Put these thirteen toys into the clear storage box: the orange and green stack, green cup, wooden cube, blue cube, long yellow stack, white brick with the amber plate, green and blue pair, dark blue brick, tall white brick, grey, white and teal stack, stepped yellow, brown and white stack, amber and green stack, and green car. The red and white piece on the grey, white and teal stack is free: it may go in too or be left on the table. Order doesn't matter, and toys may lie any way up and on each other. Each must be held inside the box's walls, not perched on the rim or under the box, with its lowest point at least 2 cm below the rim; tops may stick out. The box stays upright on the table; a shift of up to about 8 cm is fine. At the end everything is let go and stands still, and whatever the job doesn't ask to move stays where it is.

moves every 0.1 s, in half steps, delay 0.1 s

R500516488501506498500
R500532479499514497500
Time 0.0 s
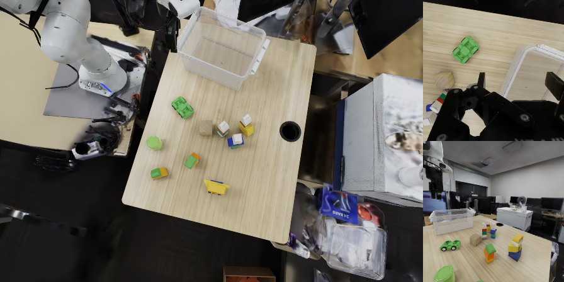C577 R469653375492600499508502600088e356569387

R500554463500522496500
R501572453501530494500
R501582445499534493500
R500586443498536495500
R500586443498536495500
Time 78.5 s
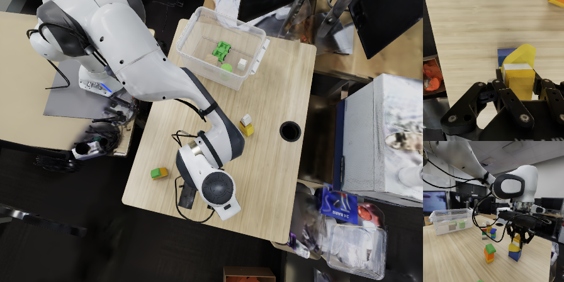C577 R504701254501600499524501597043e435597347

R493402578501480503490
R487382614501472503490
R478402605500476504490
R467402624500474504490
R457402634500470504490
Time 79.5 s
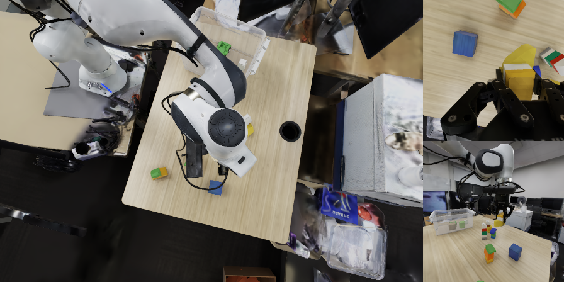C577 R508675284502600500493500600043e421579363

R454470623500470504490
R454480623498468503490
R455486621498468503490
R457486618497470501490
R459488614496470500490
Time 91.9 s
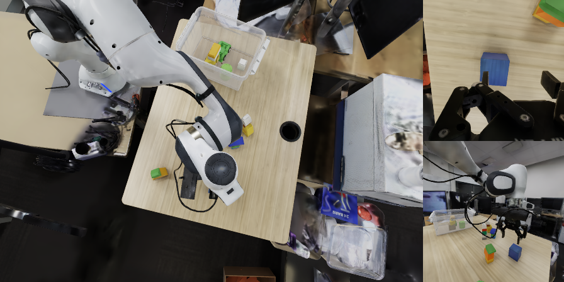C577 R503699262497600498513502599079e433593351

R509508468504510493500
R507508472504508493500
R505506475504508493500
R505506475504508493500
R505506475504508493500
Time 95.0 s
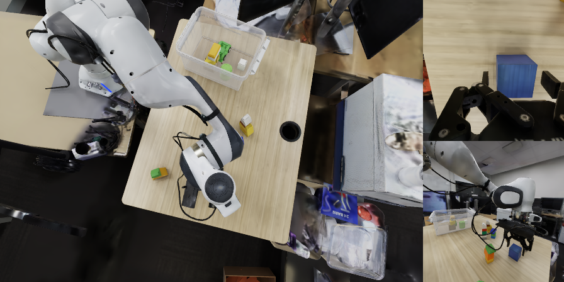C577 R504712255499600500519500598075e437602344

R500498500498500499460
R499498502500500500460
R498498503500500500460
R498500503500500500460
R496500503500500500460
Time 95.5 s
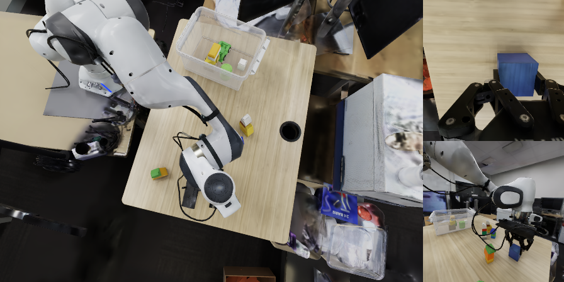C577 R504711255500600500519500598051e437602344

R496500503500500500460
R496500503
R496500503
R496500503
R496500503
R495486504
R496472507
R494448522
R493426537
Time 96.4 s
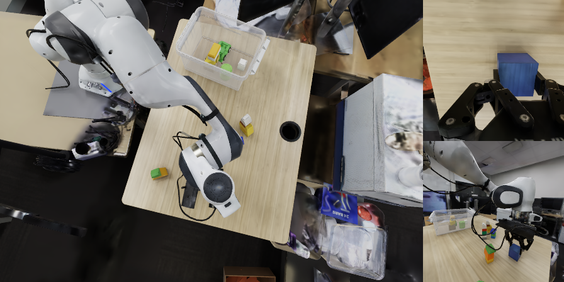C577 R504710255501600499520500598051e436599346

R487408577501502503490
R479396612500504504490
R471390637501508507490
R469416609501508507490
R463418610501508507490
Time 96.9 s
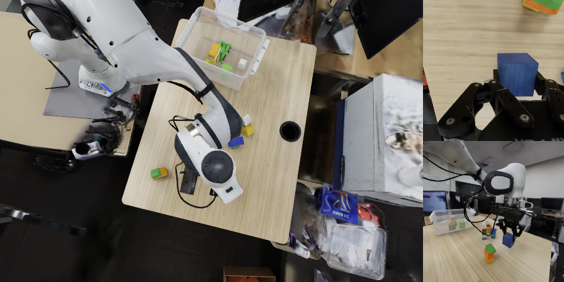C577 R506694270503600500520500598051e429588355

R458418612501510507490
R457408622499510506490
R459396635499510506490
R459390640499510506490
R457400625500510504490
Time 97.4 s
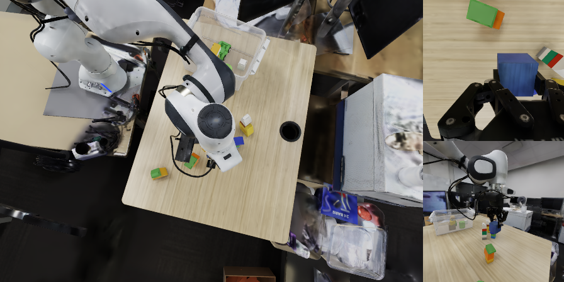C577 R503680292502600500522499598051e416575366

R461416607498510503490
R462438593498512503490
R465456591497512505490
R469474593497510505490
R472482595497510505490
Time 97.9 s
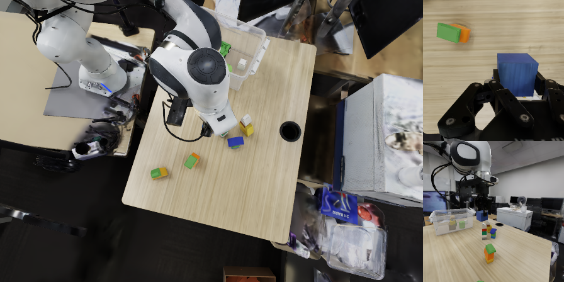C577 R499669312502600501525498597051e401568374

R473486593497510505490
R475488589495510504490
R476486588496512503490
R477486586495512502490
R478486584495512502490
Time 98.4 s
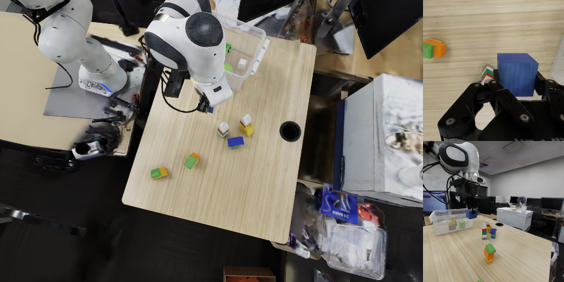C577 R496669331500600502528498596051e392566378

R480486585493510501490
R484486583494510499490
R484486583494510499490
R484486583494512499490
R485486581494512499490
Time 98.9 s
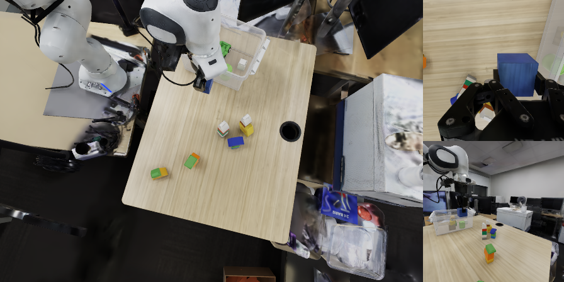C577 R493669350499600502530498595051e384565381

R486486582494512499490
R488486583494510499490
R489486581497510498490
R491486582497512498490
R492486585497512498490
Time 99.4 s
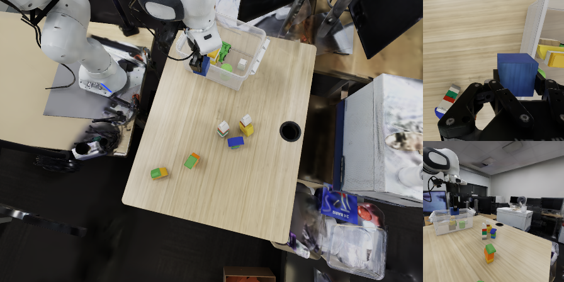C577 R490669367499600501533500595051e378565384

R492486587497512498490
R493488590499512497490
R495490591499512497490
R495506587501512498490
R496524585501512498490
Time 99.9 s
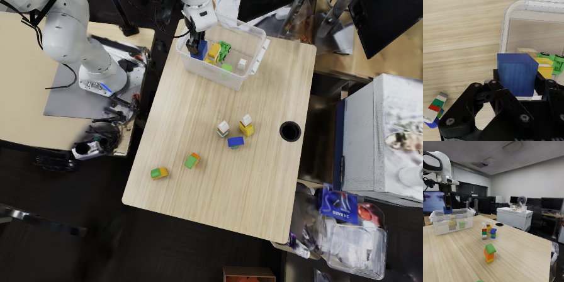C577 R487670384499600498535502594051e374565385

R499544575503512499490
R500558569503512499490
R502564561503512499490
R506568558503510499490
R509568558503510499490
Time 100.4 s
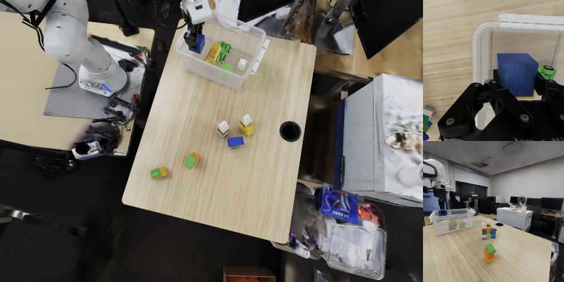C577 R484681396500600498537501593051e376565387

R511572554503510502490
R512576548503510502490
R514580536503510502490
R516578525502508501490
R518558517502508501490
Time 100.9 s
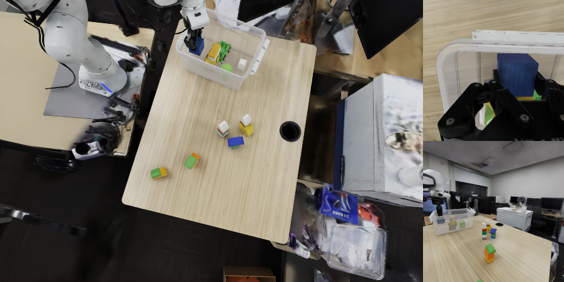C577 R483696403501600499538501592051e384565388

R518550512502508501490
R519542511502508501490
R518538508502506501490
R518528508502506501490
R518524508500506500490
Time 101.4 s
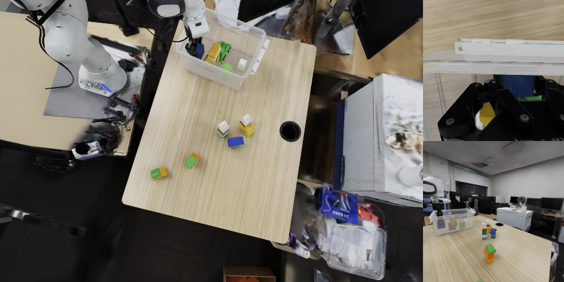C577 R483705404500600499539500592051e392566389

R518518508500506500490
R517518507500506500490
R518516505499506502490
R518516505499506502490
R518518505499506502490
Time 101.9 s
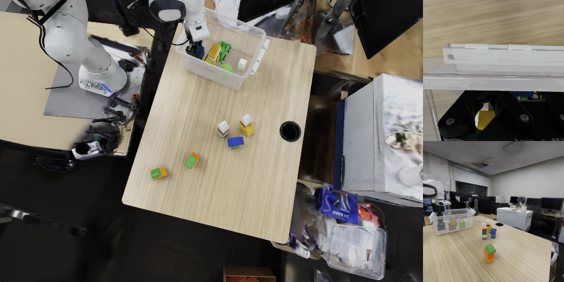C577 R483708404500600500539500592051e396566389

R518514505500506500490
R519512504500506500490
R519506504500506500490
R519502504499506502490
R519500504499506502490
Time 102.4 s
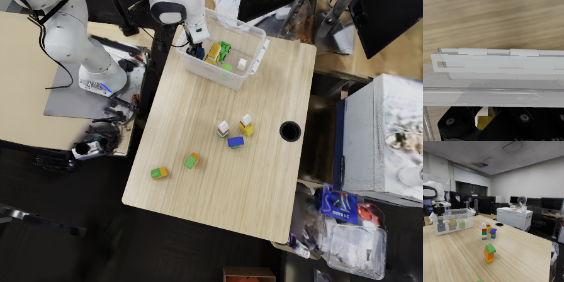C577 R483710404500600500539500592051e398566389

R519500504498506499490
R519498504
R517500503
R512500502
R507500499
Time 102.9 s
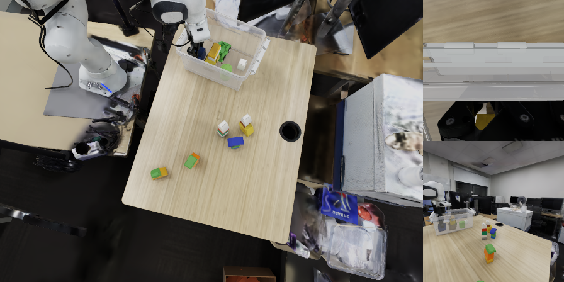C577 R485710405501600500541500591051e399567389

hold
hold
hold
R496498500
R496498500
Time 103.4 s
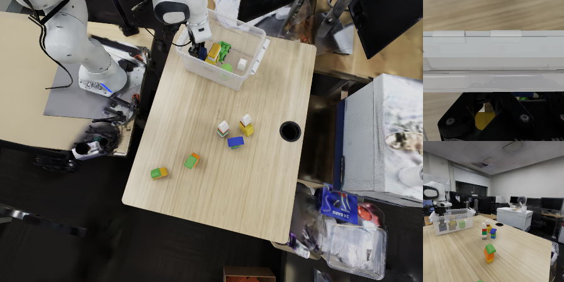C577 R486710404500600499541500591051e400567389

R496498500
R496498500
R496498500
R496498500
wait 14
R498502499500500500519
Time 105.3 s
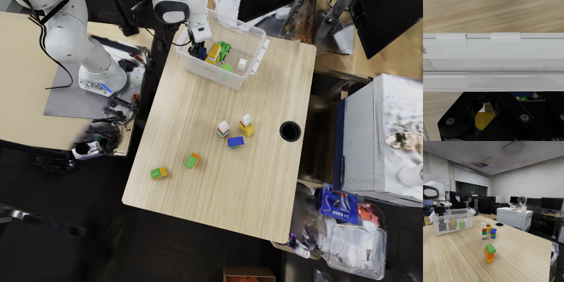C577 R486710404500600499541500591051e399567389

R500500500500500500519
R500500500500500500519
R500500500500500500512
hold
hold
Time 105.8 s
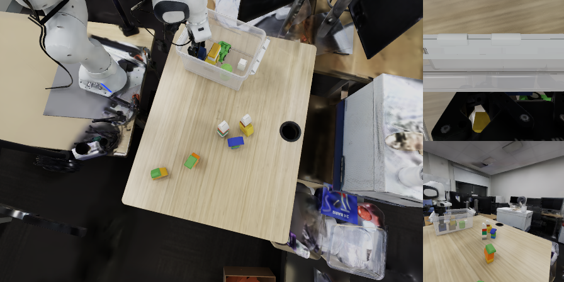C577 R486710404501600499541500591070e398567389

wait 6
R500482500
R500464500
R501426498
R504394497
R501366487503498499500
R498350476503496499500
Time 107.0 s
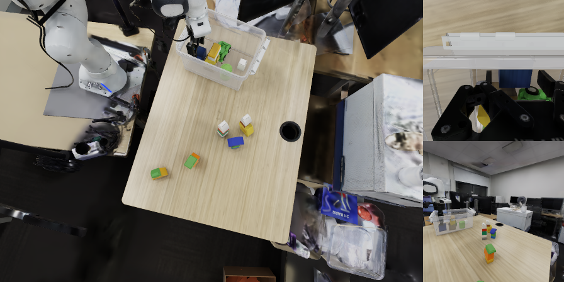C577 R485699404499600498541502591070e390566388

R493364464504492497500
R490382456505490498500
R485412441505488498500
R483434428506484501500
R482460417504482500500
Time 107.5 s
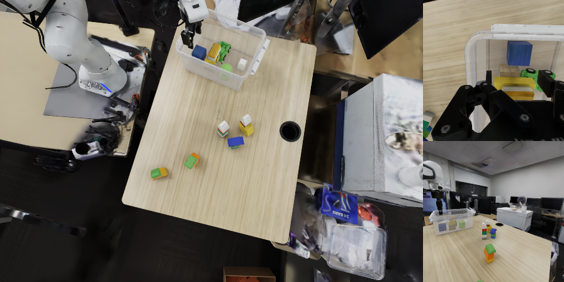C577 R482679395500600498538502593070e373565386

R480478409504480500500
R477490402503480499500
R473498400502480501500
R472498399501480498500
R472498402501478498500
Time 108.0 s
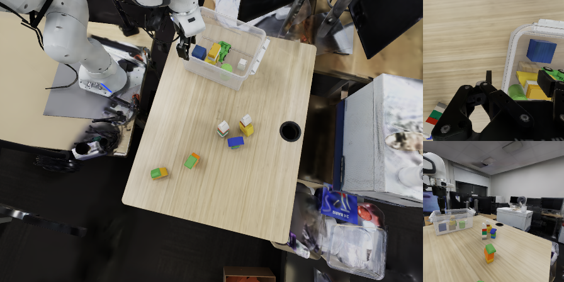C577 R478676378499600499529501596070e366566384

R472500402501478498500
R472504402501478498500
R472506402501480498500
R472510402501480498490
R475512401501478498490
